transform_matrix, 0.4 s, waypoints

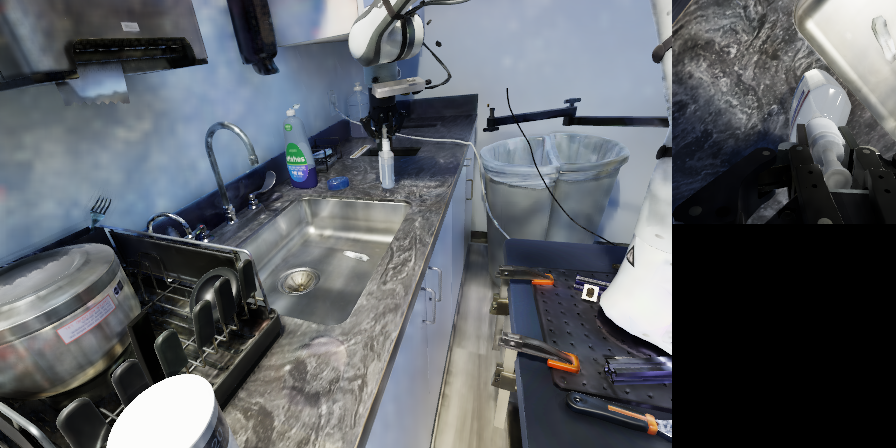R 517 -394 147, 0 1 -100, 78 63 1, 27. Camera 294 536 402, 36 -81 -46, -93 -34 -14
matrix: -0.627 0.779 0.004 0.517 0.779 0.627 0.012 -0.394 0.007 0.011 -1.000 0.147; gripper: 0.027

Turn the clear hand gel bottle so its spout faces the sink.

matrix: -0.624 0.781 -0.006 0.517 0.781 0.624 0.002 -0.399 0.005 -0.004 -1.000 0.152; gripper: 0.000
